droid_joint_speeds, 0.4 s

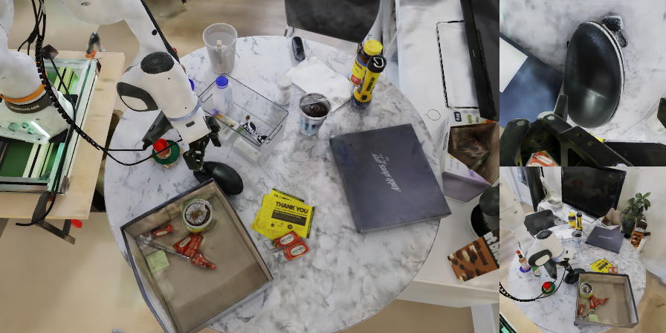R joints 6 23 -15 -148 11 187 1, 482 -128 92, 25 -16 -96, 35 93 -6, 88. Camera 602 -595 974, -1 45 -89, 100 2 0

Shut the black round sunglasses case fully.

[0.01, 0.01, 0.00, -0.01, 0.01, 0.04, -0.01, 0.00]
